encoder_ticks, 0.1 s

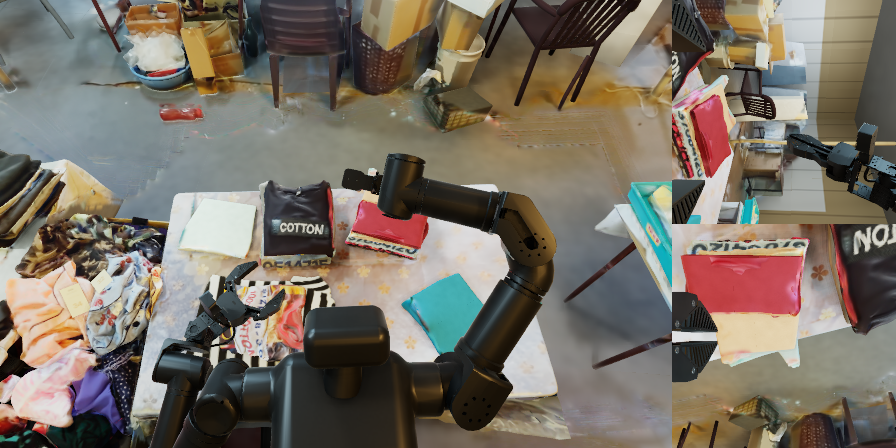R joints -136 -32 112 -106 -83 79 10, 547 -178 330, 53 -16 -84, 80 -25 55, 9. L joints 44 30 27 -146 39 10 -36, 337 159 253, 68 -74 0, -74 -68 0, 108. Camera -132 26 1276, 52 -3 -86, -5 -100 1
506,1682,3318,844,1103,2950,2163,9,2549,2387,2353,387,2496,2161,1637,108

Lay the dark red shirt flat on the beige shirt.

538,1713,3417,944,1233,2838,2375,24,2549,2387,2353,387,2496,2161,1637,108
